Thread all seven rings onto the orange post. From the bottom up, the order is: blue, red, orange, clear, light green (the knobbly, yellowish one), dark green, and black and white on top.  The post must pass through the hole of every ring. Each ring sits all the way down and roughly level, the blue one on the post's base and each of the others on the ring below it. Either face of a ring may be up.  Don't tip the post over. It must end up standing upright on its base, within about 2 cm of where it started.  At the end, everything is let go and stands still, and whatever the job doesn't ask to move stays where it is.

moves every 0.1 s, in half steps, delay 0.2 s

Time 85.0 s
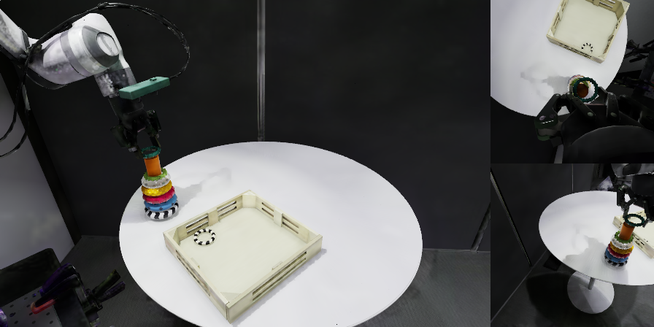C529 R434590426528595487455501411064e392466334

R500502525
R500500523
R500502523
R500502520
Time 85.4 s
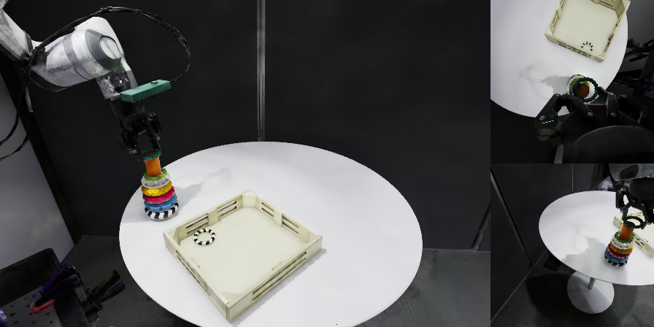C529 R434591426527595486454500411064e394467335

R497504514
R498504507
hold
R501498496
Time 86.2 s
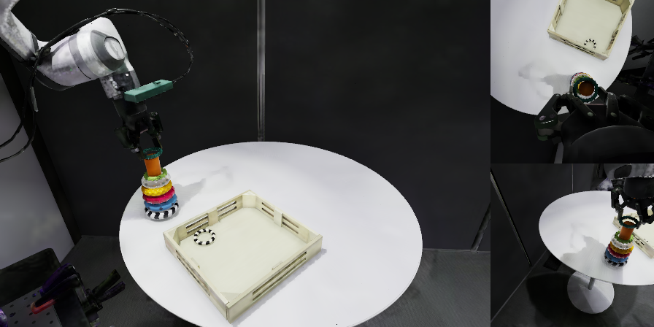C529 R434592430526596488455501411064e396468337

R499496496
R500496497
R500496497
R500496497
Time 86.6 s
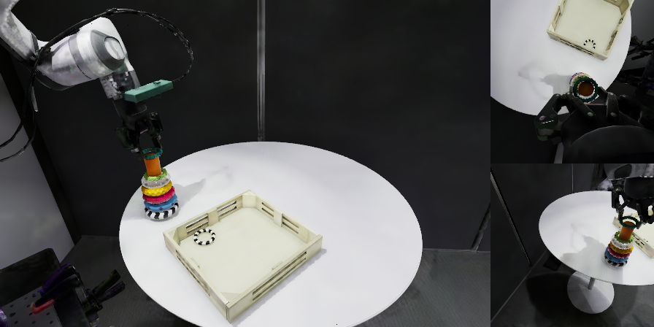C529 R434592429526596487455500411064e396468337

R500496497
R500496497
hold
hold
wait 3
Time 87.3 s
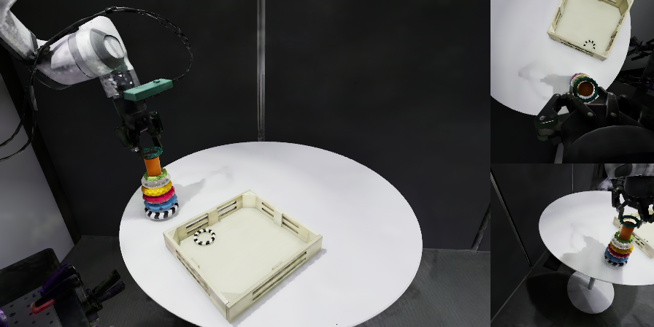C529 R434591429526596487454501411064e395468336

hold
R499512499
R499520499
R499530499
R501538501
R501558504
R500576506
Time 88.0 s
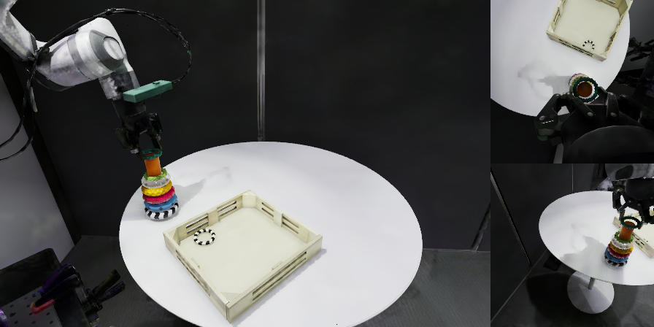C529 R434592428527595486455500411064e396468337

R500576508
R500570508
R500550511
R500532514
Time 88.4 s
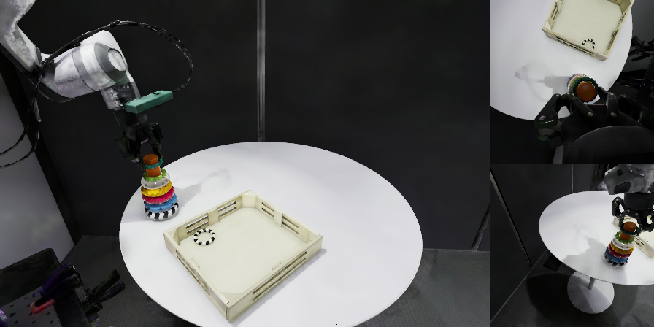C529 R434600427527595485455499411064e398470339

R500520514
R500514514
R500514514
R501514513
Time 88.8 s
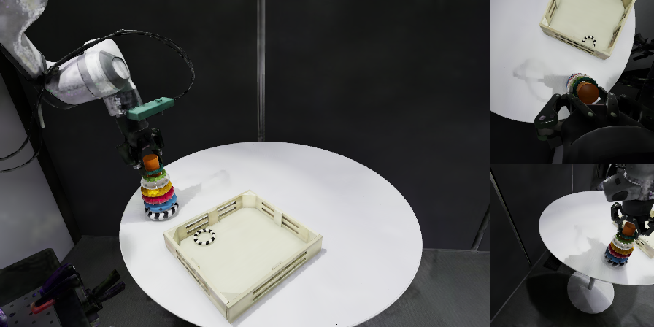C529 R434603426526595485455499411064e400471340

R500512511
R501510507
R500508506
R501502504
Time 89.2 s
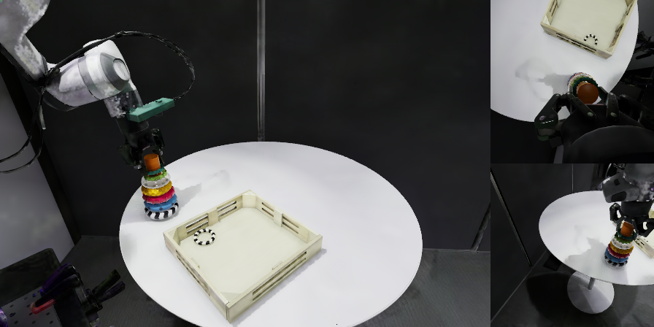C529 R434604428526596487455500411064e400471341

R501500504
R501496504
R501496504
R501498501
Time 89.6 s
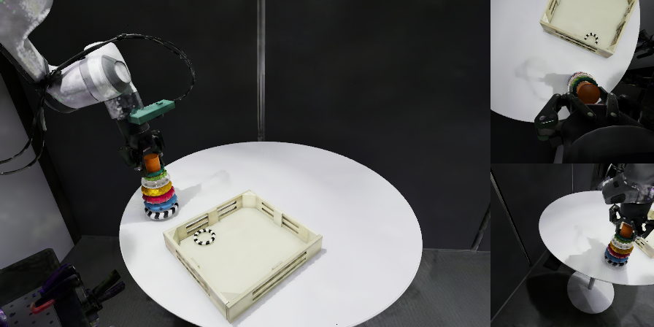C529 R434605428526596487455500411064e401472341

R500498500
hold
hold
R500500500500500500519
R500500500500500500519
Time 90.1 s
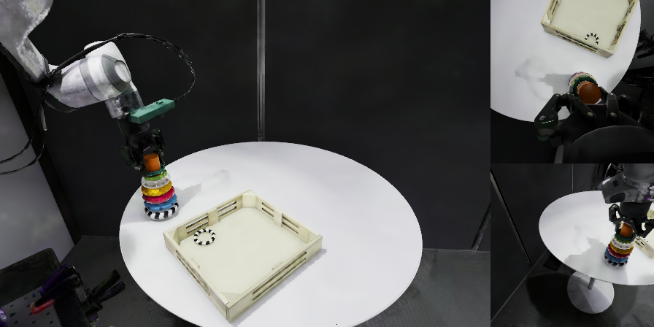C529 R434605428526596487455501411064e401472341

R500500500500500500519
R500500500500500500512
R499488499
R497476500
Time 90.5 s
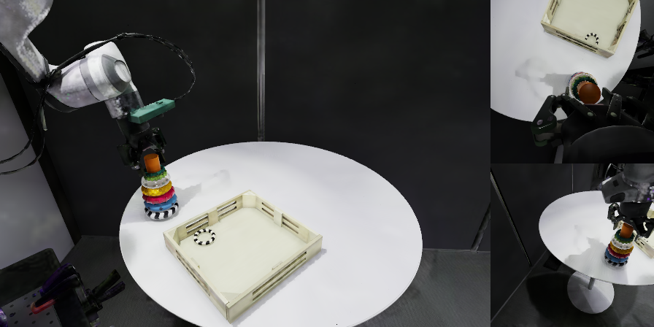C529 R434605428526596487455501411083e401472341

R496450501
R492426500
R495424489500500503500
R499430479500500506500
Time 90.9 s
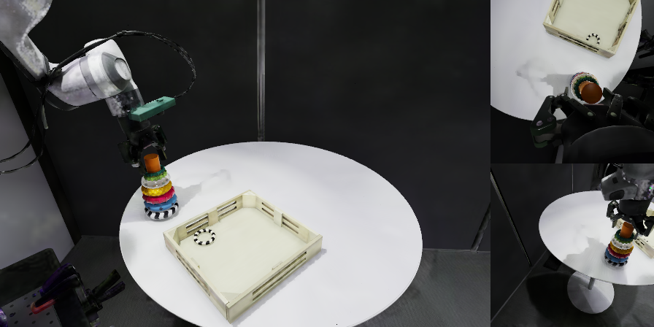C529 R435602430527596488454502411083e400471340

R519468462505504511500
R539506448510508519500
R566548428517514526500
R586576417522518532500
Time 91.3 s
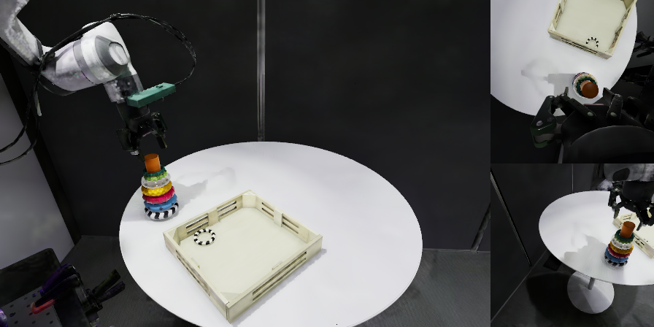C529 R436595430525596490452504412083e397469337

R598588406523520533500
R598594403525520534500
R592596403524518530500
R588594404522516529500
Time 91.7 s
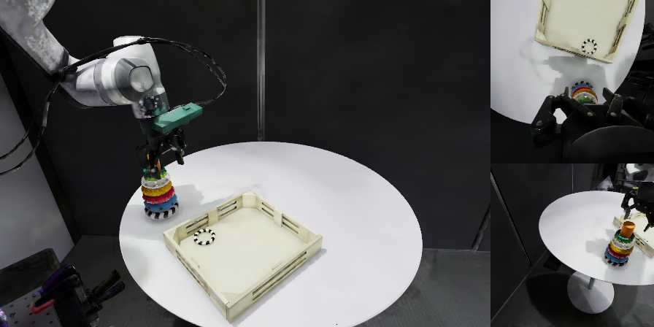C529 R452606417508600499441504419083e405470334

R578590411521514527495
R569586419519512526495
R553576437519512526500
R539568457519512526500
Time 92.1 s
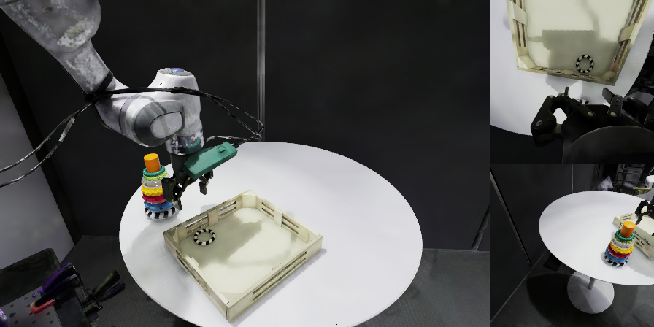C529 R465618403496600507434503425080e416473331

R523548483518510522500
R514534503517508517500
R505516514514504512500
R498504518510500507500
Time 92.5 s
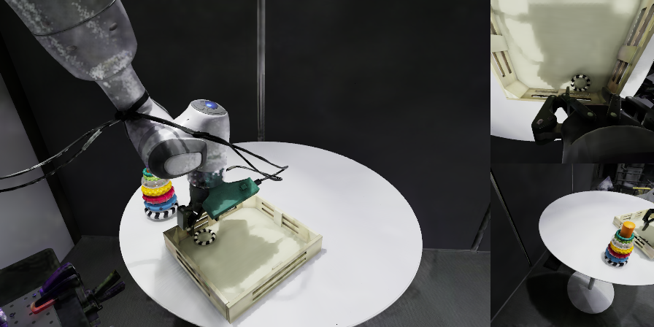C529 R472629393486598514428499431078e427479327

R497496517508498503500
R494492514507498502500
R496492510506498503500
R496494507506500503500
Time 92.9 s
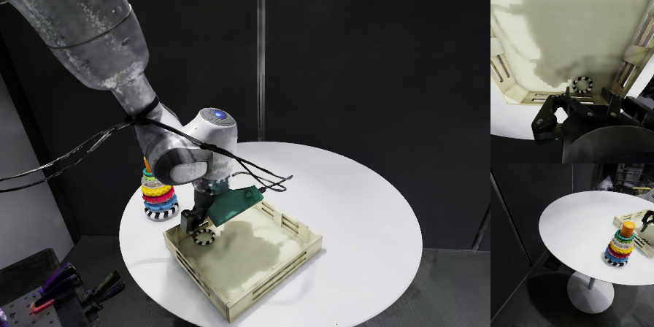C529 R473631394483597516427499432078e431481326

R497494503
hold
hold
hold
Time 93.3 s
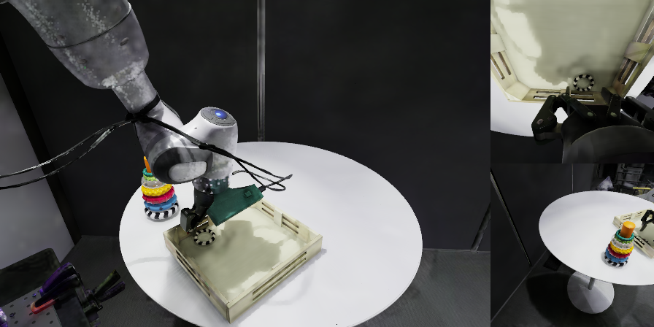C529 R473630395482597518427500432078e431481326

R496502499
R496502499
R496502499
R497502497
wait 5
R499508501
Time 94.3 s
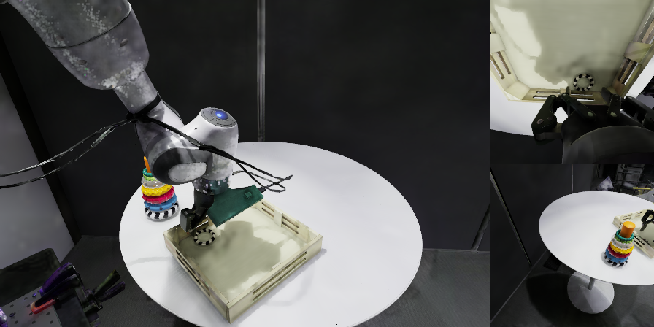C529 R472630395482596519427500432078e431482325

R497516503
R496526504
R496536507
R498542510
R503546511
R505542511
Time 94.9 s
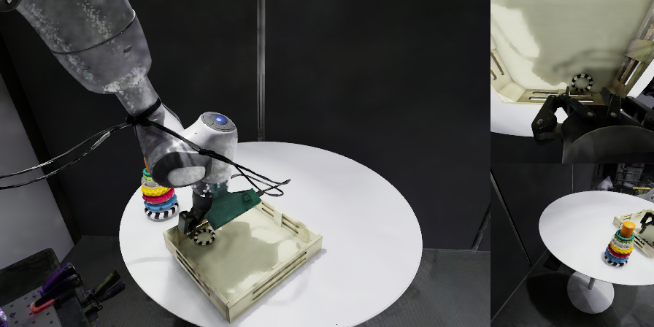C529 R470633395480596519427498431078e432483326

R508538511
R514526509500498494500
R517516509499498493500
R520510506499498493500
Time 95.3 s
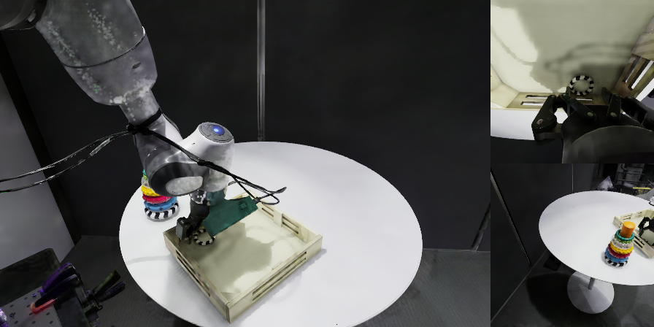C529 R468638396479596519427498432078e435486327

R518508505499498493500
R518506505497500494500
R518506505
R514506506
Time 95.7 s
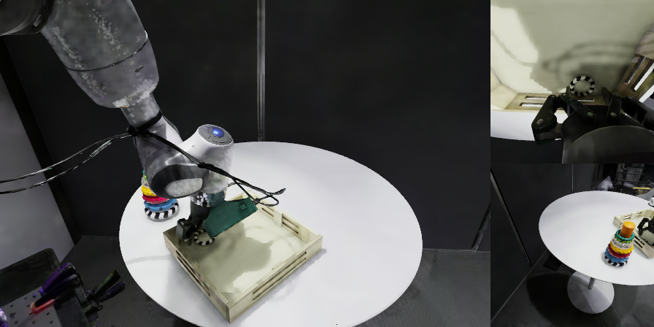C529 R469639396480596519427499431078e435486328

R508506506
R503504503
hold
hold
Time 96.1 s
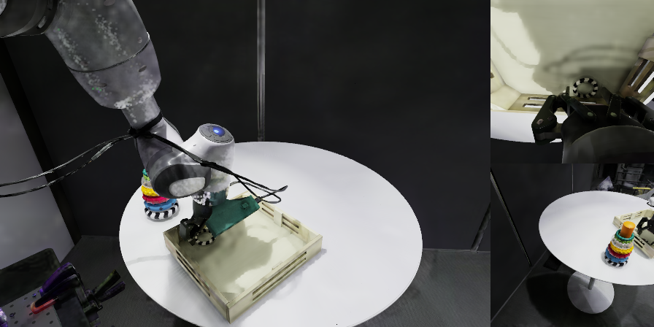C529 R470639397482597518428500431078e436487329

hold
hold
hold
hold
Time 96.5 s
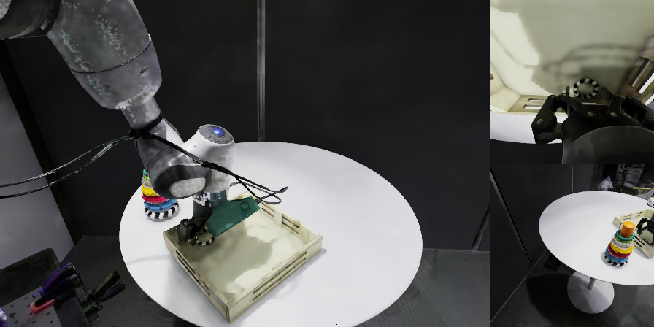C529 R471640397482597518427499432078e436487329

R499498499500498500464
R499498499500498500464
R499498499500500500467
R499498499501500501477
R494496497501500501483
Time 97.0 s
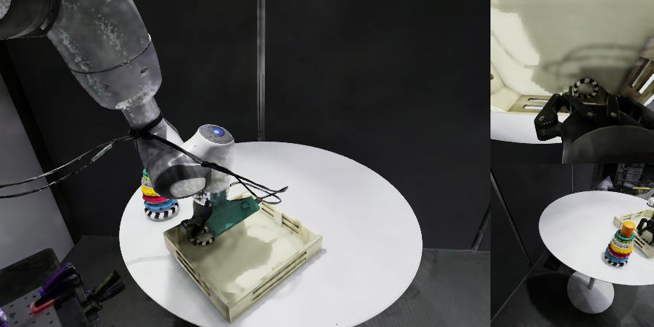C529 R471640397482597518427500431063e436487329

R494496497501500501483
R493496496501500501483
R494496497
R493496496
R494496497
R493496496
R494496497
R494496497
R493496498
R496496499
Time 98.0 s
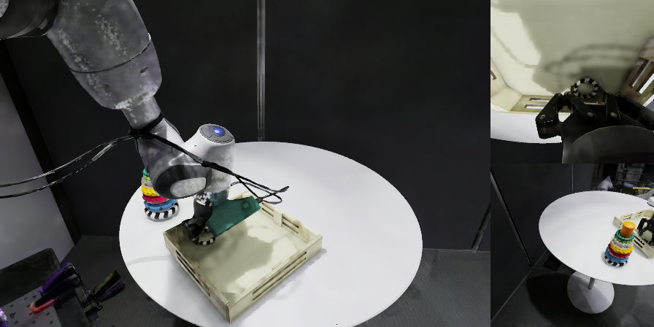C529 R471639397482597519427500432060e436487329

R496496499
hold
hold
hold
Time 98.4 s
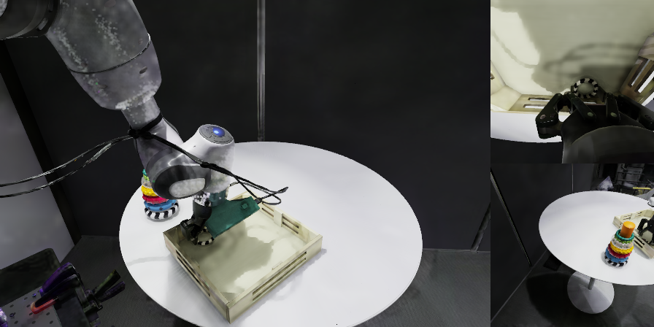C529 R470639397482596519427500432060e436487328

hold
hold
hold
hold
hold
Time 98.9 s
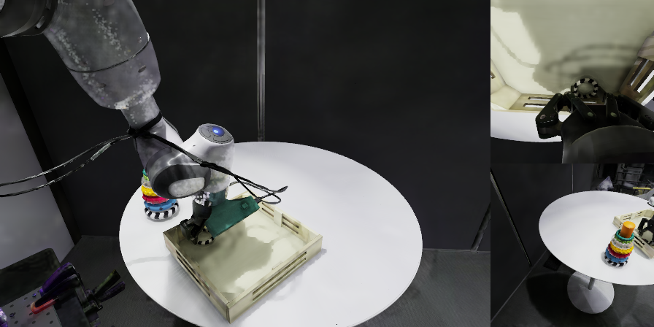C529 R470639397482597519427500431060e436487328

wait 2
R501488501
R501476501
R502446493
R499422484
R496416467
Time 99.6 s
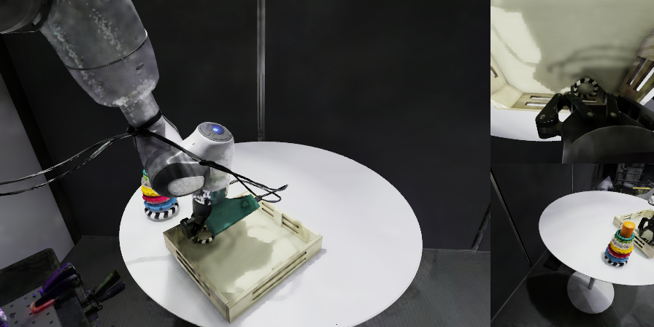C529 R471637397483596520427501432060e434485327

R494420456
R478410471494502500490
R462398489494504500490
R443374522494508497490
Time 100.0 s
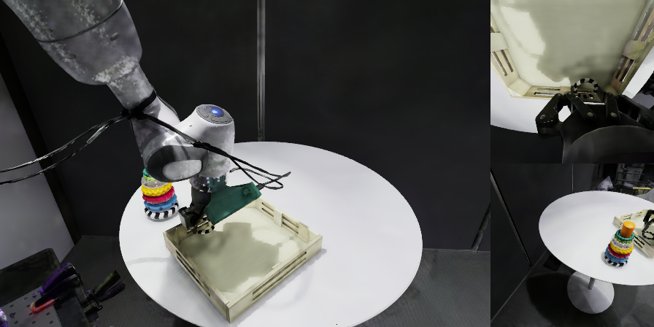C529 R471625394483596520426501432060e426477324

R430354543494510497490
R421346557493514496490
R417346564492516494490
R410362576490518493490
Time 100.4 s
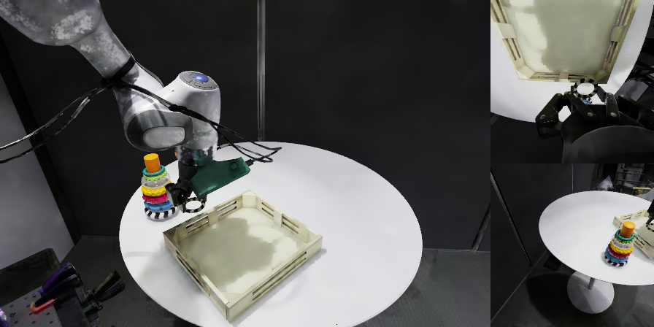C529 R464610399483596521425501434060e413470323

R402378586492518494490
R398410596493518496490
R396436603494516497490
R412462596497514500490
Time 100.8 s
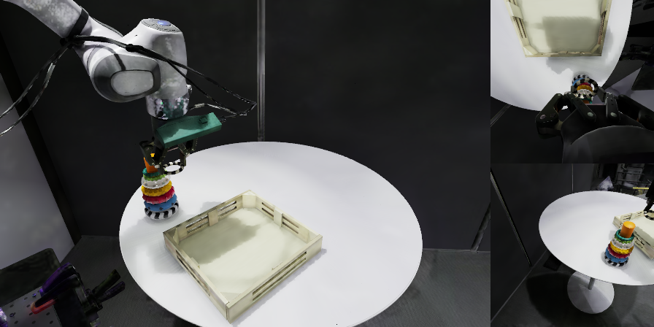C529 R450591411488597519421502438060e393464324

R429480588499512501490
R459502567499510501490
R481518552499508501490
R496528542500506500490
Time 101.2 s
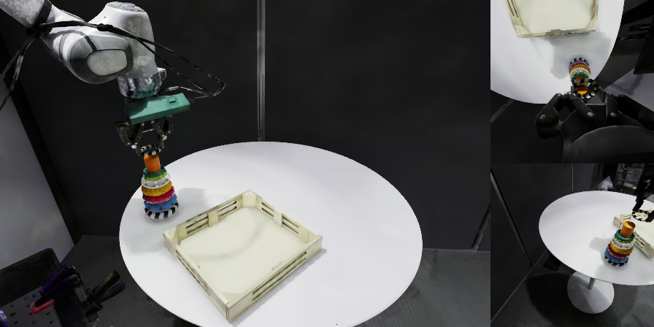C529 R435585423490598518418503442060e385463325

R505532537
R508522531
R508512528
R507502527
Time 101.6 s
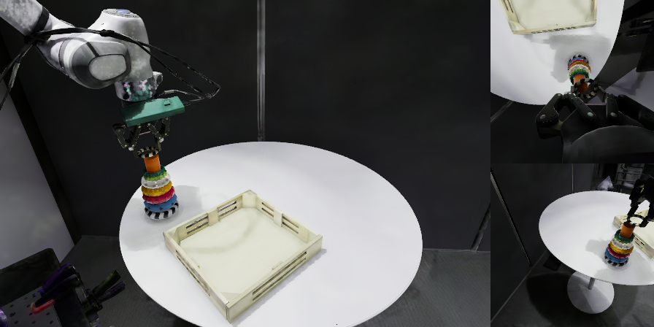C529 R432589426491598517418502443060e388464326

R508496526
R508494526
R508494526
R507496524
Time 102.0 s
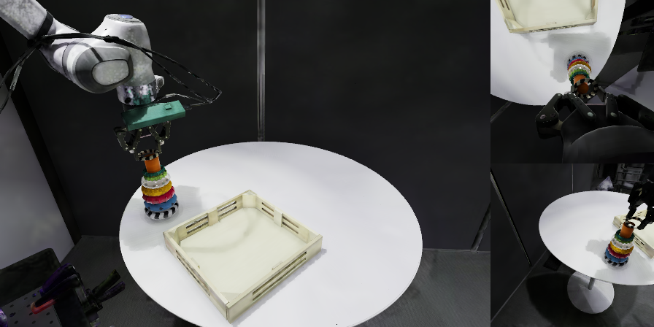C529 R432591426491598517418502443060e391464327

R505498517
R504500510
R503502503
hold
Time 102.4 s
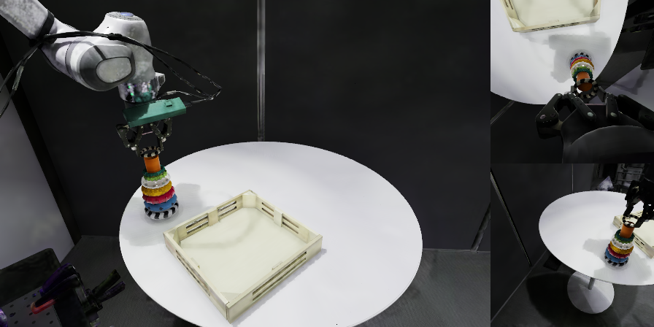C529 R433590429491598518417503444059e392465327

hold
hold
hold
hold
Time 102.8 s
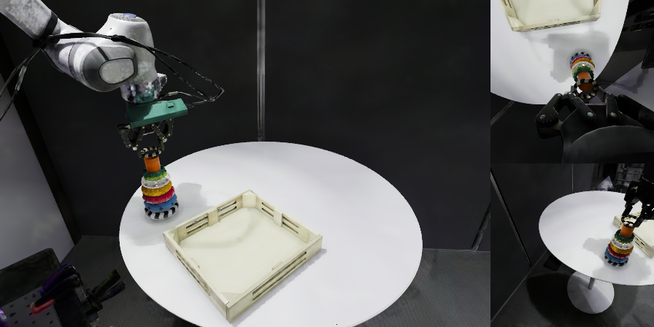C529 R433590430491598518417502445059e394465328

hold
R501498496
R501498496
R500498497
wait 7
R499502496
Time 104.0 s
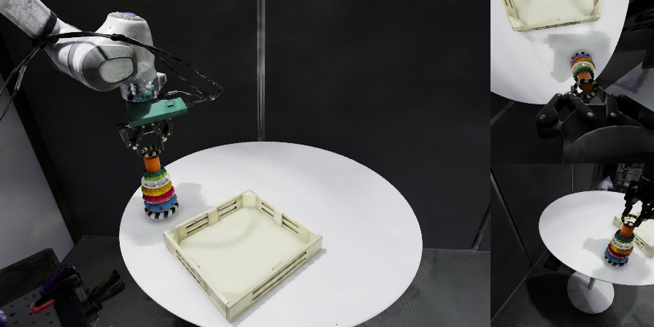C529 R433590430491598518417503445059e393465328

R499502496
R497504494
R499504493
R497502494
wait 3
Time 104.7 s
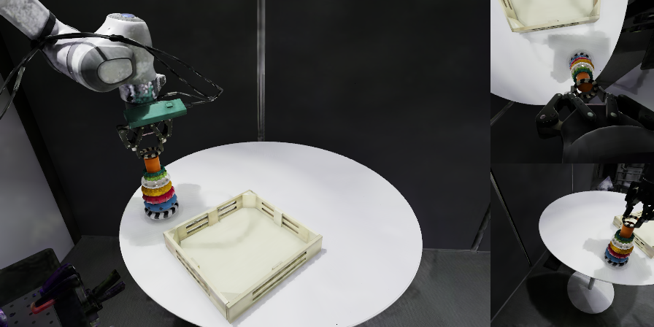C529 R433590429491598517417502445059e393465328

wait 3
R500508503
R500516503
R500524503
R500530506
R500544506
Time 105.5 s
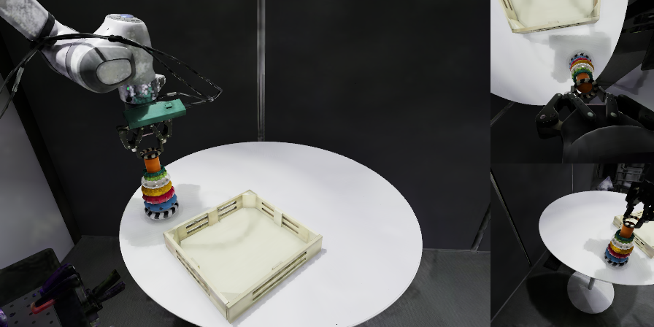C529 R433591428492598518417503445059e393465328

R500556506
R499556504
R499552504
R500536506
